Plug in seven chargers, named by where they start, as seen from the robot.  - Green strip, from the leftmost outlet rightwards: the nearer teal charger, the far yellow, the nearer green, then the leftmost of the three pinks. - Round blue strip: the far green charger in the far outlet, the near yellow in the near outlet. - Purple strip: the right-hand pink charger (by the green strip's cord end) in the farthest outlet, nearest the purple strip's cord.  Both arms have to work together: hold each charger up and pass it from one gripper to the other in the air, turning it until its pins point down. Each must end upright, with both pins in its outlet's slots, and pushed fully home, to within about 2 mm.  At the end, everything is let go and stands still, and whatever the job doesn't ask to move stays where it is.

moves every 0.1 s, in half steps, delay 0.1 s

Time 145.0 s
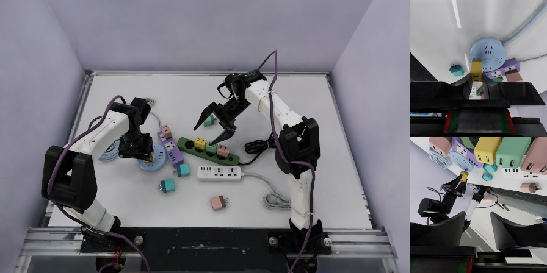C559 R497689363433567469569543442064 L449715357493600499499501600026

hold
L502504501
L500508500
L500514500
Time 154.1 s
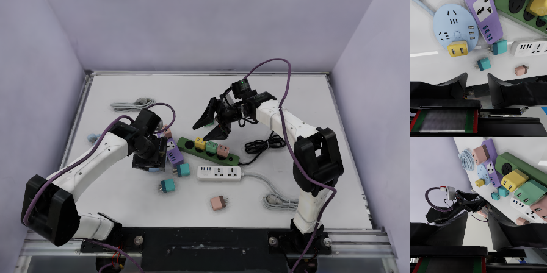C559 R494690368416555500553581475052 L458710344514596524599488490056

L513512487509560500500
L512512486509560500500
L513510487509560500507
L513510487511560501507
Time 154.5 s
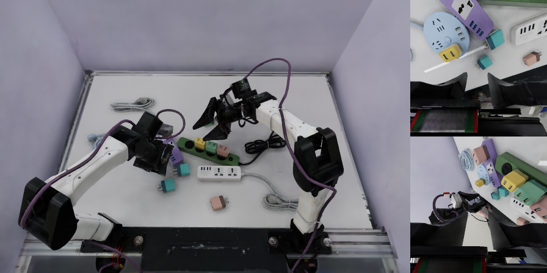C559 R494690368416555500553581475052 L459711342520595523592489462057

L514510485511560501505
L513512484509562500500
L512512486509560500500
L513512487509560500500
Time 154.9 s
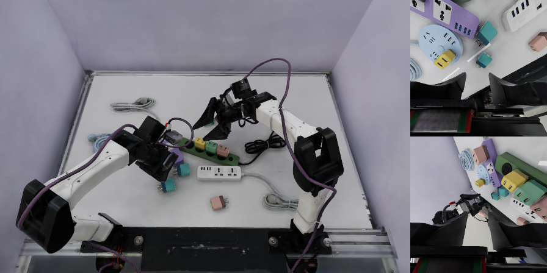C559 R494690368416555500553581475052 L461712340525595521580492440062

L514512485509562500500
L515510483510562498500
L513510482510562498500
L513512482508560497500
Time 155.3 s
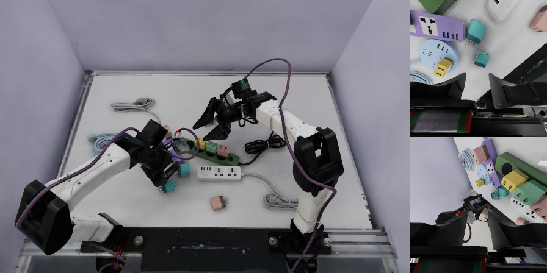C559 R494690368416555500553581475052 L462714338529594517560496420062

L513514484507552499500
L511518488505542498500
L510522489504536497500
L509516491502524496500
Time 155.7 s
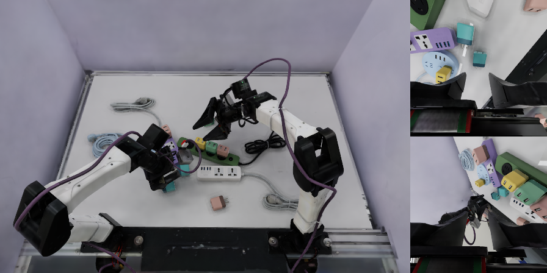C559 R494690368416555500553581475052 L463715336533594513536500407062

L508516493502516496500
L507518495499512497500
L507518495499508497500
L505514494497506496500
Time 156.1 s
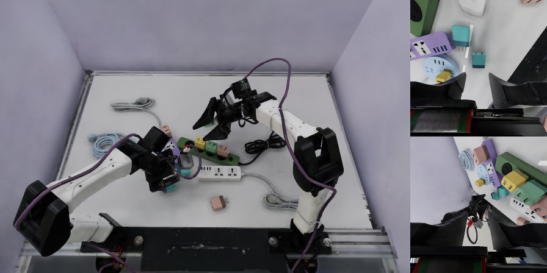C559 R494690368416555500553581475052 L464717336534593512528502404062

L505512494
L505510494
L505508494
L504508493
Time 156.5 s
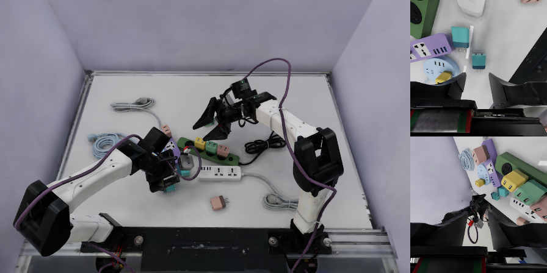C559 R494690368416555500553581475052 L464718336535593512527502404062

L504508493
L501508494
L501508494
L499506497
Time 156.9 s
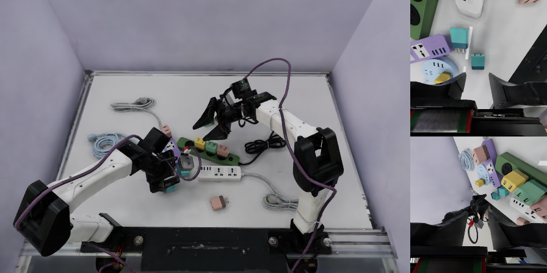C559 R494690368416555500553581475052 L464718336536593511526501404062

L501504498
hold
hold
hold
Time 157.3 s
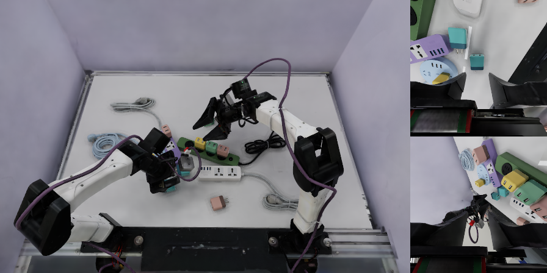C559 R494690368416555500553581475052 L465719335536593509526500403062

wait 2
L499506502
L499514502
L499528502
L501536503
L502536505
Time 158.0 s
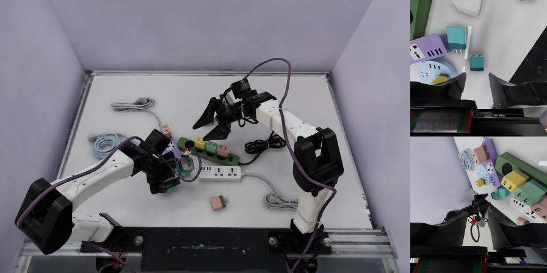C559 R494690369416555500553581475052 L464722335535593509526499403062

L504522509
L504516509
L504514509
L502518505
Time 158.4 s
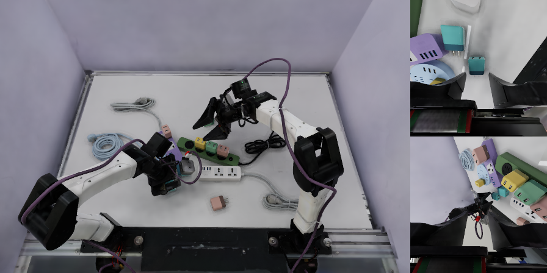C559 R494690369416555500553581475052 L465726335535593509526499403062

L501520503
L503514504
L503512504
L503512504
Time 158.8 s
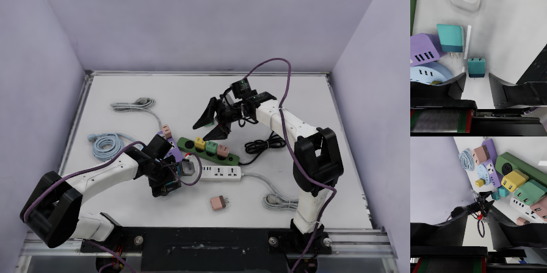C559 R494690369416555500553581475052 L465728335535593509526499403062

L501510503
L499506502
hold
hold
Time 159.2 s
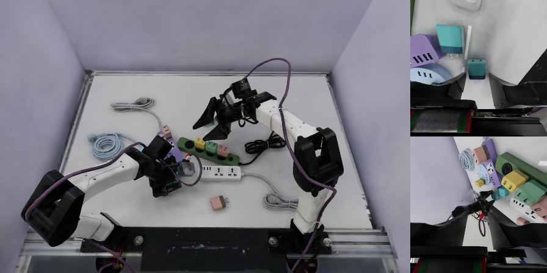C559 R494690369416555500553581475052 L465730336536593509526499403062

hold
hold
L500500500502502501460
L500500500502502501460
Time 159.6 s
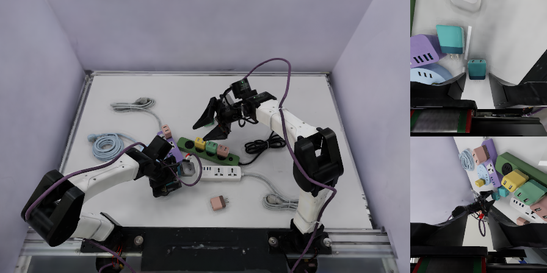C559 R494690369416555500553581475052 L465730336536593509526500403057

L500500500502500501460
L499500502502500501460
L499500502502500501460
L499500502502500501460
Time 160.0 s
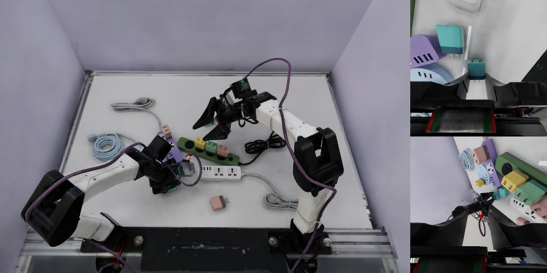C559 R494690369416555500553581475052 L465730336536593509525500403041

R499500502504498502500 L499488502
R499502502507498504500 L497478501
R495502506517498511500 L498448504
R492504507526498515500 L498418504
R488508505533496519500 L507394517504496496490
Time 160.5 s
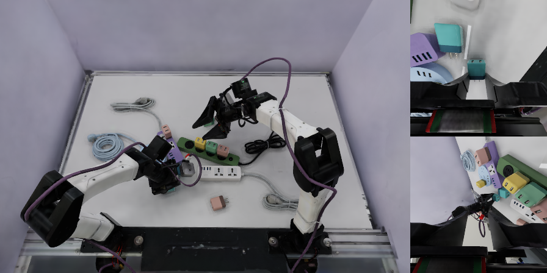C559 R494690369416554501552582477052 L464730335535593508525499403041

R487510509538496522500 L510388525506494492490
R488506510531496518500 L503420513503494495490
R486504511533496519500 L505436525503488490490
R486502511537496521500 L514442539505482482490
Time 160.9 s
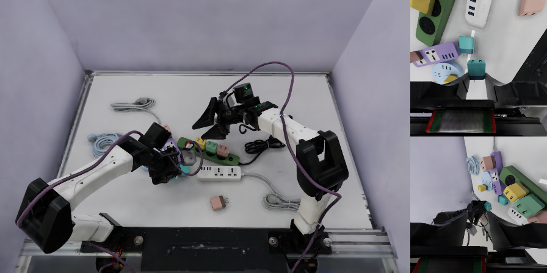C559 R493691371412546509545589491052 L467715340539591514526503404041

R487502504533496519500 L518444545505482480490
R486504502533496519500 L530440560511478474490
R481500502533494519500 L536444565513478471490
R482500500531494518500 L539446569514478469490
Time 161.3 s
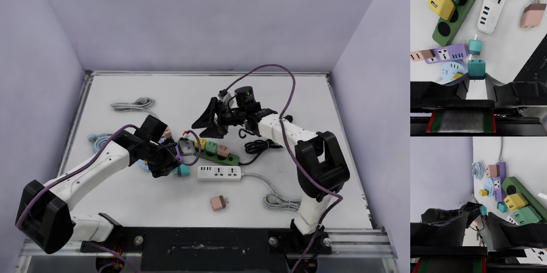C559 R492692373409538515539592504052 L468709345543588520534505406041

R480502495526494515500 L539448569513480471490
R479506492521496513500 L538450562514482473490
R479512487515496510500 L536452556513484475490
R481516488510496507500 L531456549511486479490
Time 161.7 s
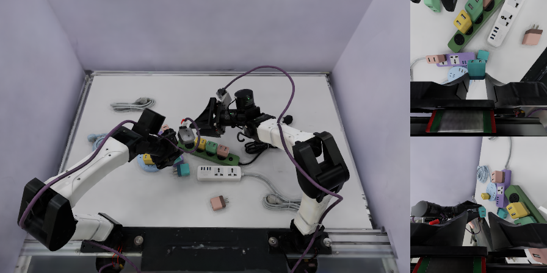C559 R489691373406530518532593516052 L472705352549583528542506409041

R487518491508498506500 L527458545510488480490
R489520495505500503500 L524460541509490482490
R488528492 L521462538509492482490
R488530489 L521462538508492484490
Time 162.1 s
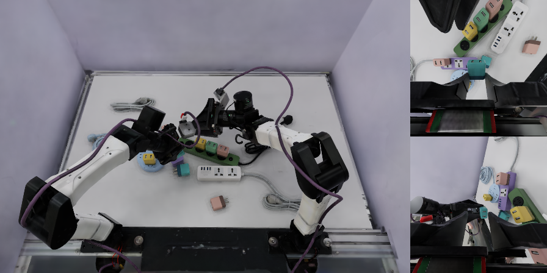C559 R487690372405525518529593521052 L474703356552579532546506411041

R486534488498500499500 L521462538508492484490
R489536490 L520462535508492484490
R492536494 L518466531507494486490
R495536497 L514468525506494488490
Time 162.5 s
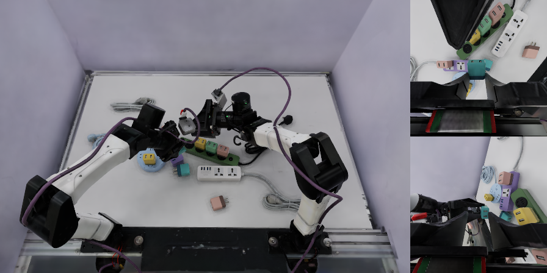C559 R485689371404524517528593523052 L475702358553577534548506413041

R496538498 L513470522505496489490
R498538499 L513470522505496489490
R497540496 L512470522505496489490
R499538497 L511474519505498491490
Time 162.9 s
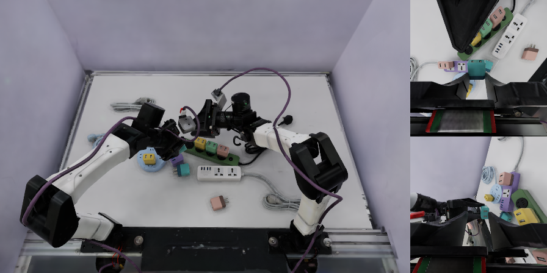C559 R485690371404524518527593523052 L475701359555576536549505413041

R498528499 L508484511503498495490
R499512502 L504494504
hold
R499494502
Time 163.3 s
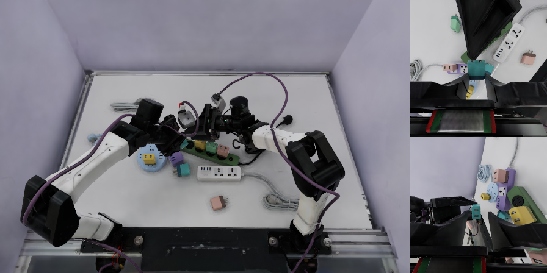C559 R485695371405526518529593520052 L477698362557573538551505414041

R500496500
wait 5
R496500496
R488502492
R478506486502498501500
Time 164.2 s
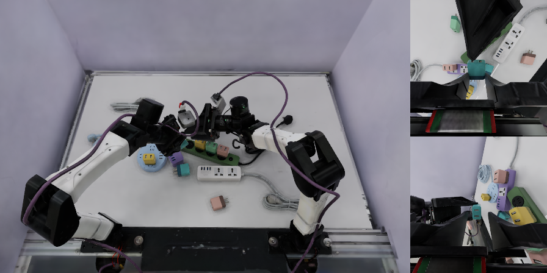C559 R485694370405526518529593521052 L477698362557573538551505414041

R472510484
R474514485
R484516492500502500500
R488518496
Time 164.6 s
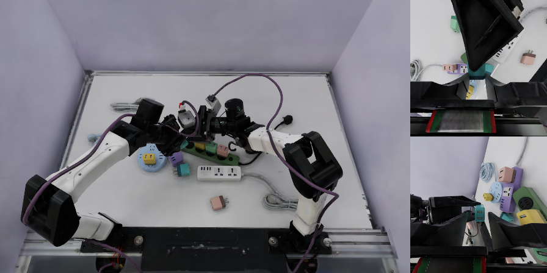C559 R481694368404525516528593523052 L477698362557573538551505414041

R490518497
R487518495
R484520492
R489518495
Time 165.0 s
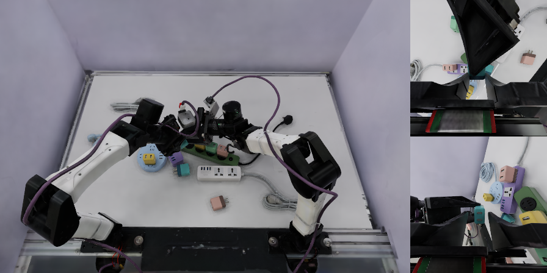C559 R479695367404524517528593523052 L477698362557573538551505414041

R493516496
R494514499
R496514500
R496514498
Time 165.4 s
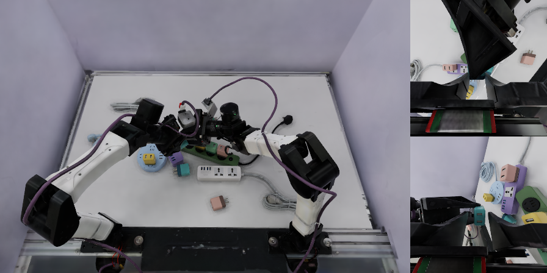C559 R477696366405524517528593523052 L477698362557573538551505414041

R498514499
R500512500
R500512500
R500512500
R500512500
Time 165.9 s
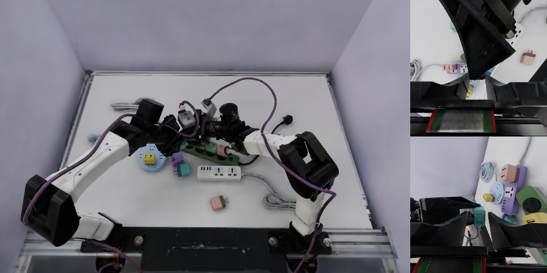C559 R477696366405524517528593523052 L477698361557573538551505414041

R500508500
hold
hold
hold
